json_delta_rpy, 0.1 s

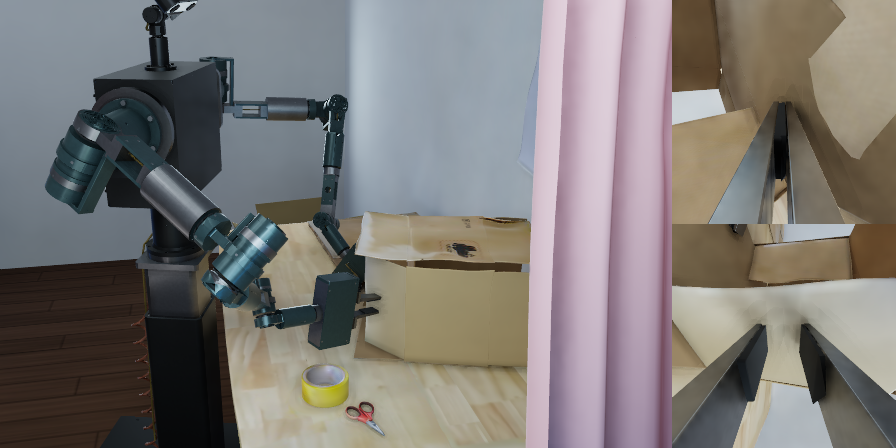R 473 -87 127, 70 69 -18, 13 12 98, 25. L 485 135 17, 61 -51 -61, -47 39 -79, 0. Camera 534 -1433 807, -10 93 -34, 99 11 0

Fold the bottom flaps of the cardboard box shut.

{"right": {"position": {"x": 9.2, "y": 9.8, "z": -0.3}}}
